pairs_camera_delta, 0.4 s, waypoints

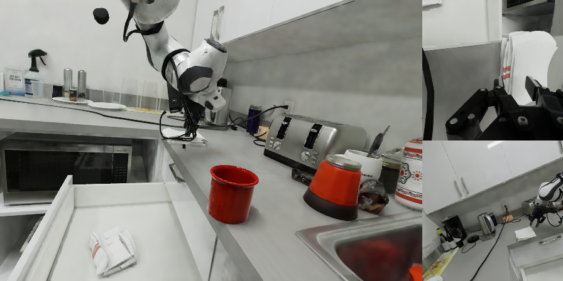R -93 -39 800, -32 65 69, -18 -76 63, 40. Camera 222, 16 -96 -23

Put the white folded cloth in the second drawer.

position x=-7 y=+35 z=+34 rotation rx=+0.6 ry=+1.5 rz=+0.7 grip=+1
